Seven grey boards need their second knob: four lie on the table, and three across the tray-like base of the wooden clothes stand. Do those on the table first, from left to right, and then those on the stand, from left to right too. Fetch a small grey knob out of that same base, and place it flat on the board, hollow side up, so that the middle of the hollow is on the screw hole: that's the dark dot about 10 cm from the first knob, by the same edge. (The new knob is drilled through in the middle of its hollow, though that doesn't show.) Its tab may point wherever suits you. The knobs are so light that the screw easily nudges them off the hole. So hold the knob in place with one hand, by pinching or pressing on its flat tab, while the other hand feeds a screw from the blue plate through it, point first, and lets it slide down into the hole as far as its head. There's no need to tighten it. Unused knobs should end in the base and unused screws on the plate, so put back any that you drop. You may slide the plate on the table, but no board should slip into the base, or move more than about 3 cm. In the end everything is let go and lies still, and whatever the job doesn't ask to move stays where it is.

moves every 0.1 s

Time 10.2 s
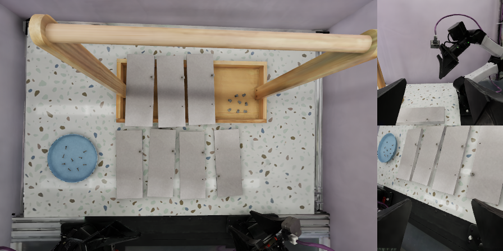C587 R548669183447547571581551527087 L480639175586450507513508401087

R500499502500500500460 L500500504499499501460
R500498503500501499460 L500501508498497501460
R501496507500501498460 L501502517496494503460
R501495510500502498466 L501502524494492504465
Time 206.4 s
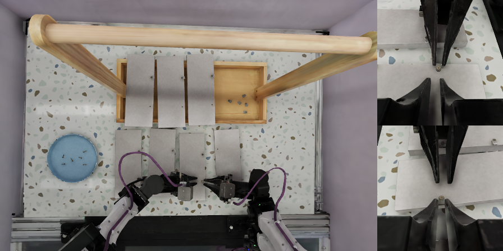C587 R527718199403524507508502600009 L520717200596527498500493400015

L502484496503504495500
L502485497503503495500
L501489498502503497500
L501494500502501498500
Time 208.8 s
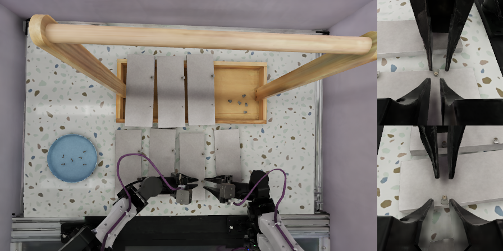C587 R528719198404525508509503599022 L520713200597523496497496400015

R505481502 L499494499
R505473502500498502500 L498490499
R505467503501497503500 L497487499
R505465505496498502500 L495484499
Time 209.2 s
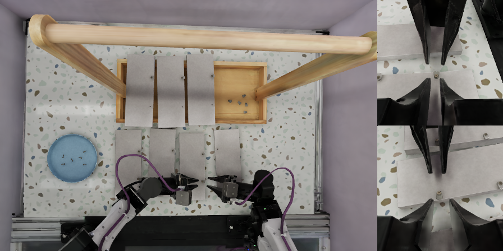C587 R531715200405530512514505599022 L520710200597522496497497400015

R506465505491500501500 L494485500
R506469510484505499500 L492486501
R506472513479509498500 L491488502
R505475518472514495500 L489488505499499503500
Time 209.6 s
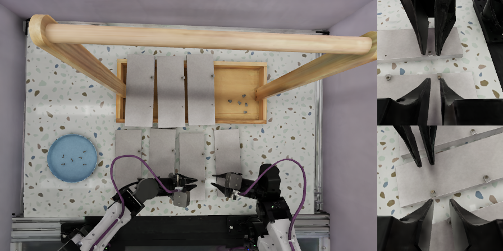C587 R534709204409538515523519595022 L518705201598522498499498400015

R505476523467519494500 L488488507500499503500
R506478527463523493500 L486488511501498504500
R506480527461526493500 L484489515502496505500
R506482526461529493500 L482492520503495506500
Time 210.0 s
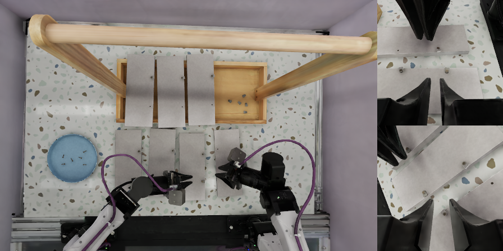C587 R538706212419556520550545574022 L513702205597525503503500400015

R505481526462531493500 L481493524505493507500
R505481526464533493500 L478496530506491509500
R505481527465535493500 L475498533507490510500
R505481528467537492500 L472500535507489511500
